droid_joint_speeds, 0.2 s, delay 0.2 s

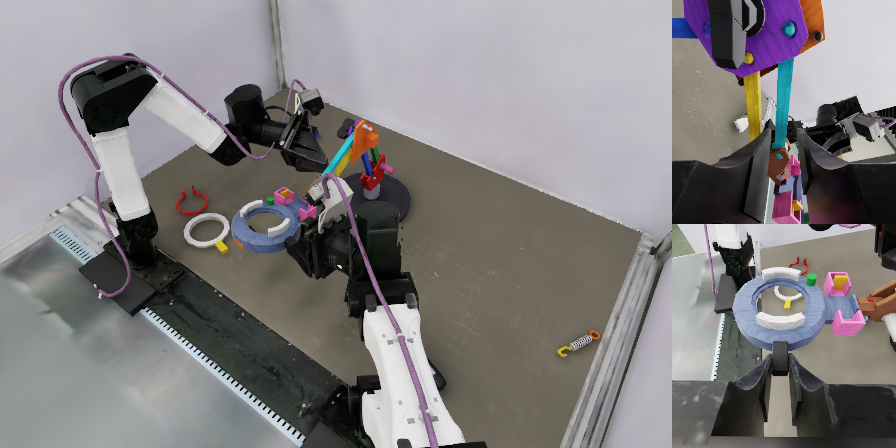R joints 41 41 25 0 -43 -4, 116 -51 206, 7 98 -20, 99 -10 -13, 16. L joints -19 95 40 60 58 -73, 300 33 225, 23 -97 5, -35 -4 94, 28. Camera -230 -399 776, 54 42 -73, 60 -80 -1

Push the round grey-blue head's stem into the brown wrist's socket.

[-0.02, -0.01, 0.00, -0.01, -0.04, 0.00, 1.00, 0.00, 0.00, 0.00, 0.00, 0.00, 0.00, 0.68]
